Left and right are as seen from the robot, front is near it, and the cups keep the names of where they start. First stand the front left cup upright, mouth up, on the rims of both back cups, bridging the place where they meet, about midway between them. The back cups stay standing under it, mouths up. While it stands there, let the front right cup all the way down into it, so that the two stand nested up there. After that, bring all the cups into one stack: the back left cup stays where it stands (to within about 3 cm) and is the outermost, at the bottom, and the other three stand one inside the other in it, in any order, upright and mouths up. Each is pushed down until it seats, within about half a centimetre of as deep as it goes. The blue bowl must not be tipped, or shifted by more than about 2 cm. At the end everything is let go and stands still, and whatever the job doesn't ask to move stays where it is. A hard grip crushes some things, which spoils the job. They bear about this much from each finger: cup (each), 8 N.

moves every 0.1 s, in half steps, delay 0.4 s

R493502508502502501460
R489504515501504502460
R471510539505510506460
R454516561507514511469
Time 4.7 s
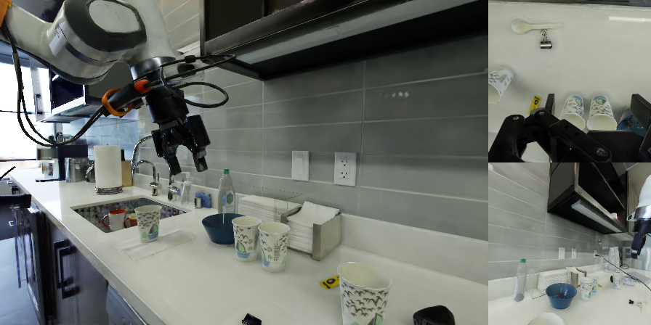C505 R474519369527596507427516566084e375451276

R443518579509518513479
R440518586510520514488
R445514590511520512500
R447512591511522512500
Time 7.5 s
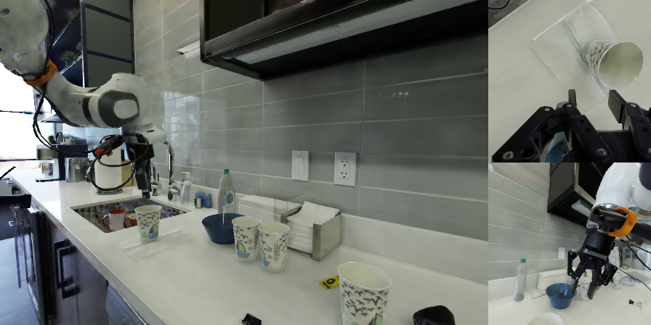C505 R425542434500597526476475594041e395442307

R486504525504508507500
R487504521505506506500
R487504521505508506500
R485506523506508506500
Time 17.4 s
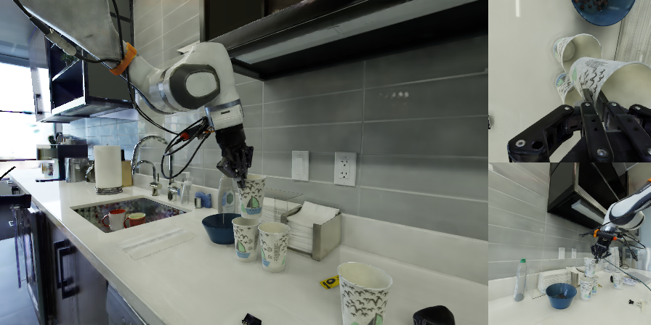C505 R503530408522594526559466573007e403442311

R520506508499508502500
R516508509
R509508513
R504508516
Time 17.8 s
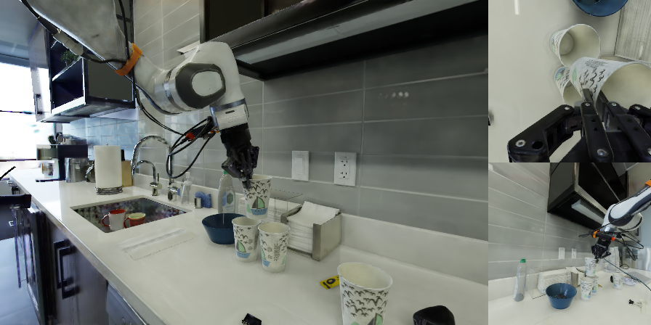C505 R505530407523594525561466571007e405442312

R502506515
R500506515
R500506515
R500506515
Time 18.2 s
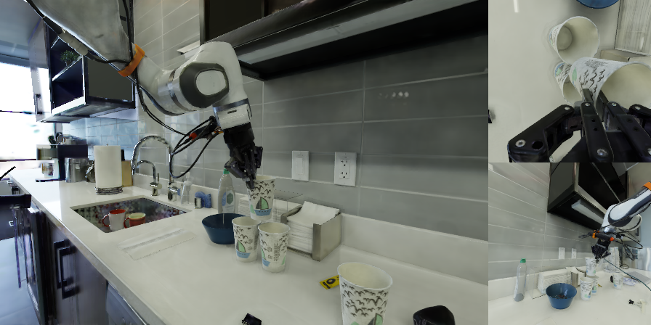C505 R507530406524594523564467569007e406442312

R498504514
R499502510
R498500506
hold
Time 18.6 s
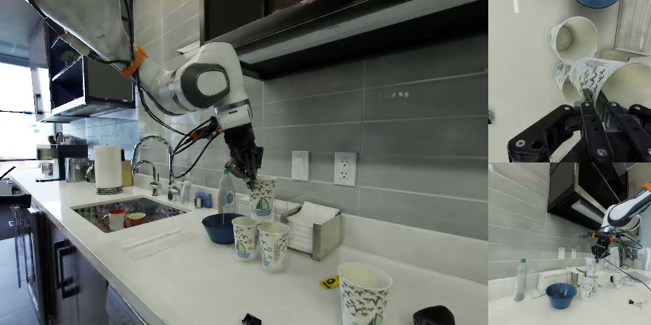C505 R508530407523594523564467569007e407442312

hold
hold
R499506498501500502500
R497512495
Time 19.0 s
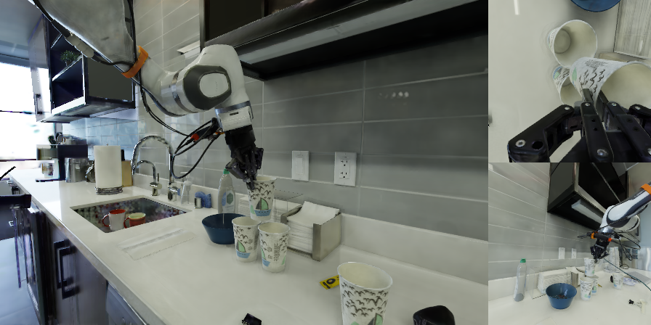C505 R508531408523594524564467570007e408443313

R497518495
R497522495
R497524495
R497524495
R497518495
R497514495
R499510496
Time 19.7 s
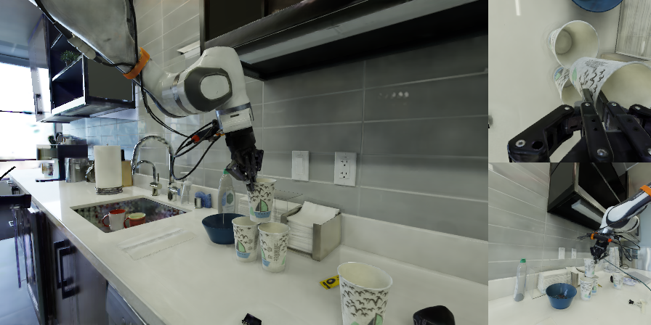C505 R508533408521595523564468570007e409443313

R499508496
R499508496502500499533
R499506496502500499533
R497506495502500499530
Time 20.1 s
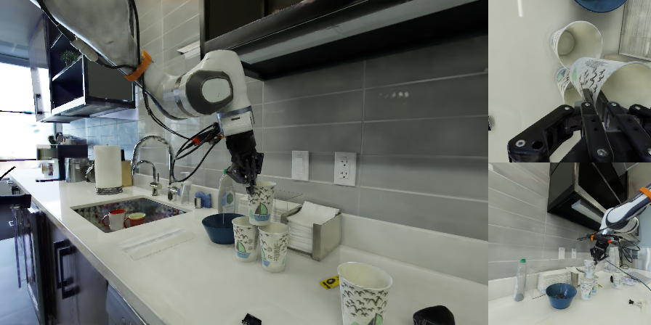C505 R507534408521595523565469570007e410443314

R497502497502500499521
R495488494502500499512
R494474494
R490444486
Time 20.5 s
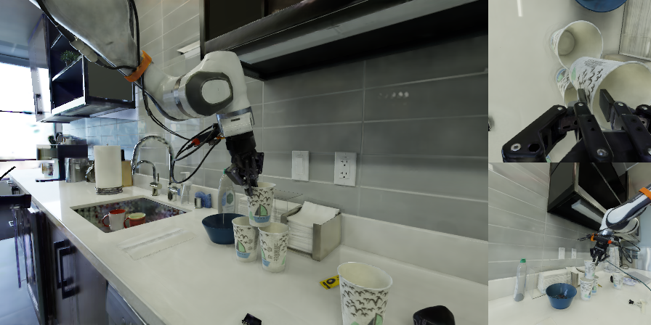C505 R508535408521595523564469570024e410443314

R484420478
R475426451
R468438427
R466458419
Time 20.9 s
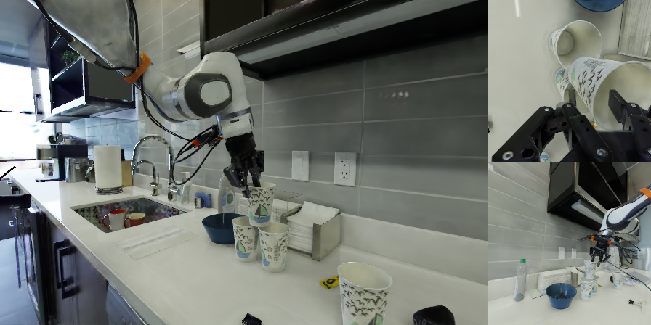C505 R508534408522594525565467569041e408443313

R484484409497502503500
R501504406497506503500
R518514407496508505500
R515514429497506503500
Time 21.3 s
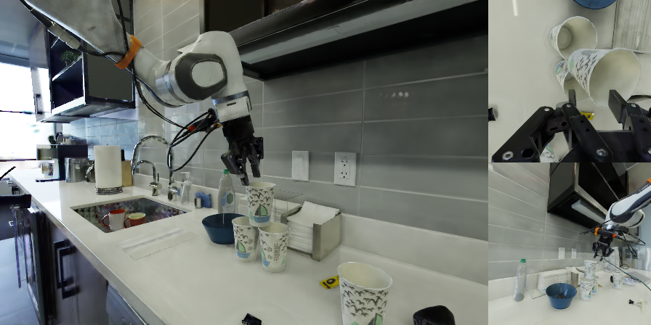C505 R507525403523594525565466568041e402442310

R526514437499508504500
R534516437499508502500
R546518432499510502500
R540514445499508502500
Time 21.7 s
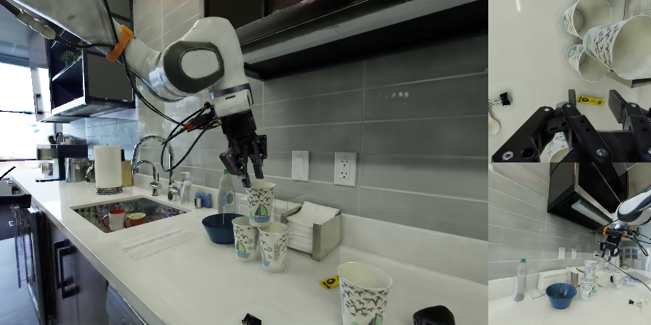C505 R508525390524594523567467566041e397442307

R546518445499508502500
R550520444500508500500
R559524436500510500500
R549522450498508499500
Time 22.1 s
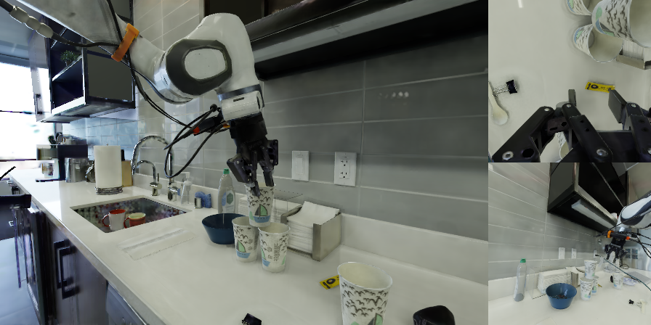C505 R514528380524595521572468562041e397442306

R550524446498508501500
R552524445498508501500
R562526435496510501500
R552520447496508499500
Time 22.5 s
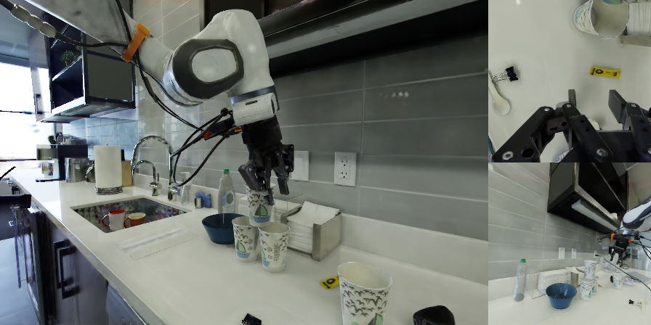C505 R521531371525595520575468557041e400442306

R554526445496508501500
R556530446496508501500
R560532441496510501500
R555528450496508501500
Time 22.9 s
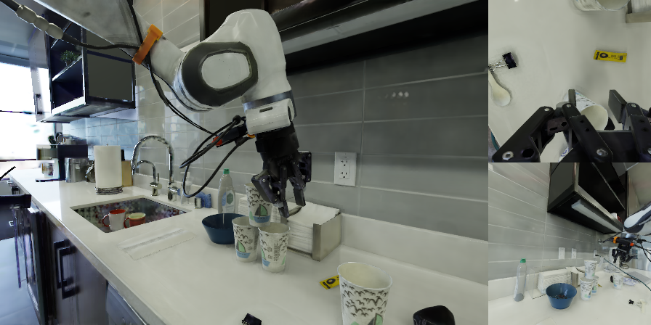C505 R527535363526595519579468552041e404442306

R549526456496506501500
R545524463496504501500
R539522468496504499500
R536518471
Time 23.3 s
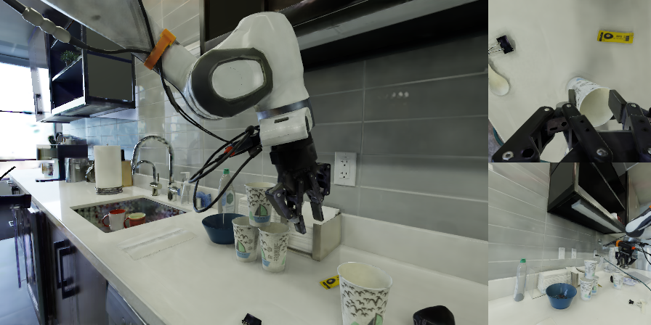C505 R533540354526595517582468547041e408442307

R532516476496502501500
R527512479
R525506487
R525504487
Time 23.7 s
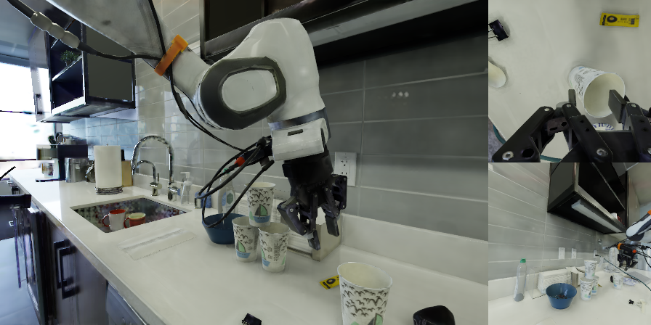C505 R538544348527595516585468543041e413442307

R525506487496500499500
R524508484
R524510484
R519508487
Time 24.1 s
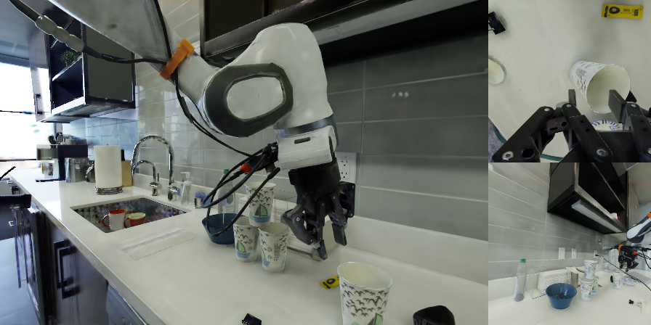C505 R539546346527595516585469542041e415443307

R517504491
R514500494
R514498496
R514496496
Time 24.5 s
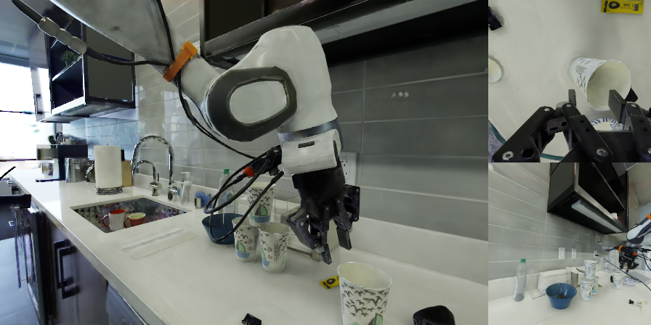C505 R541548345527595515586469541041e416443307

R514496496
R512498495
R509500497
R504500499
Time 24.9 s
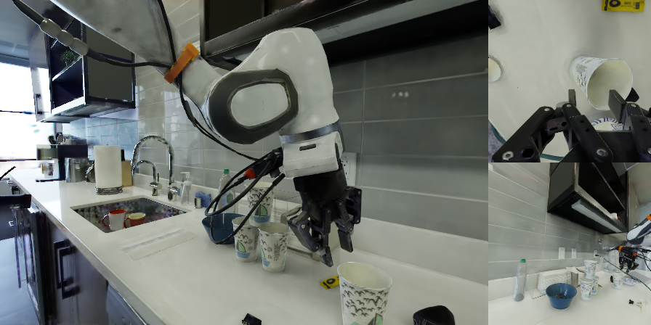C505 R541548344527595515586469541041e417443307

hold
hold
R496500501
R494500500
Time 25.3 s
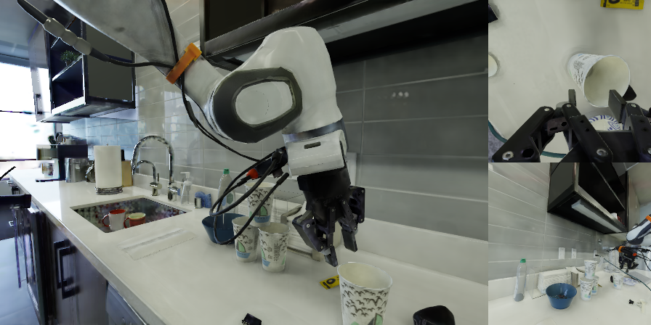C505 R543548344528595514585468542041e418443307

R496500501
R496498499
hold
hold
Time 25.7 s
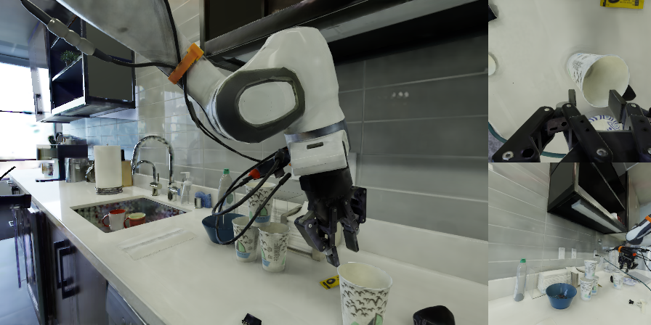C505 R543548344528595514585469542041e418443307

hold
R500506500
R502514501
R508538500
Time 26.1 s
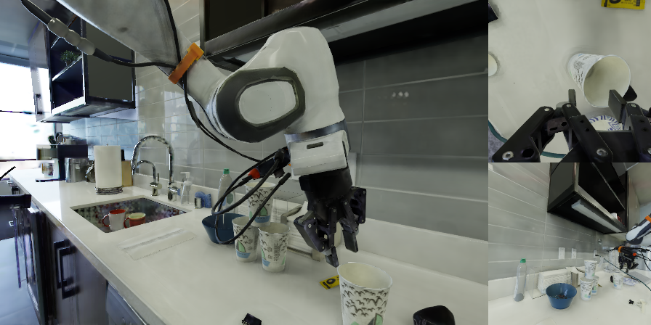C505 R543548344527595514585469543041e419443307

R512560502
R520574502
R524582503
R522570503499502496475
R518556503499502496475
R513540504499502496470
R513528506501502496479
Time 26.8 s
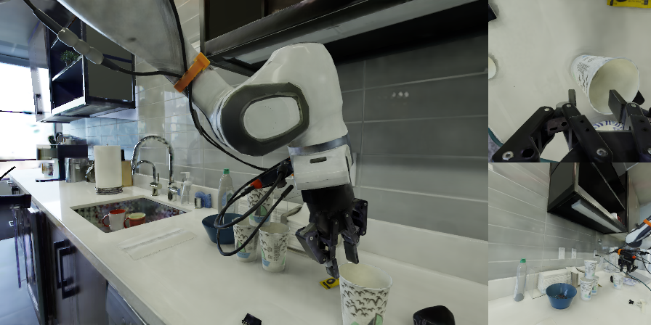C505 R544556344526596514586471543041e423445308

R511518505501504496489
R511510505502504494500
R509506505502504494500
R509504505502504494500
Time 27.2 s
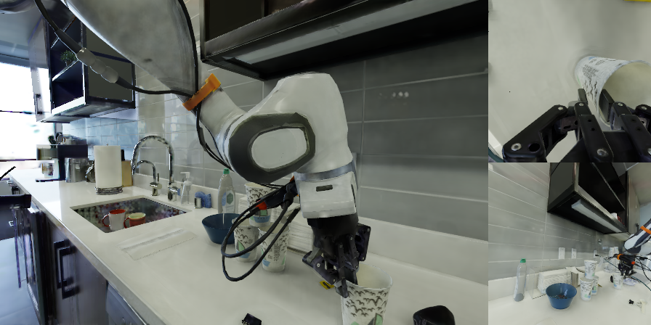C505 R546563344525596513585472544009e429446308

R507504504505504491500
R505504504506504487500
R499506502508504486500
R489508501508502486500
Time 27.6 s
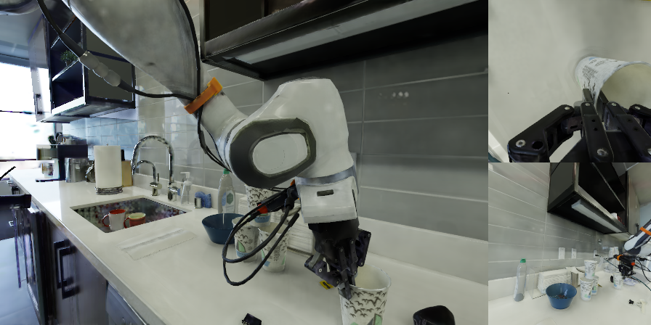C505 R546564344525596513585471543007e430446309

R485504502509502484500
R481502500509500484500
R477500501509500484500
R475498501508498486500
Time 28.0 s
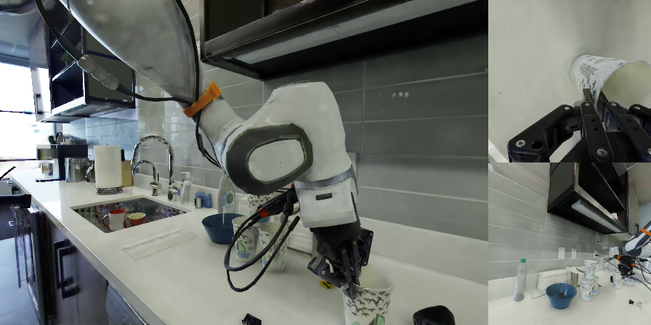C505 R548564344532594515584465541008e430447309

R477494501508498486500
R477488499508498486500
R482476499506500487500
R482466497503500490500
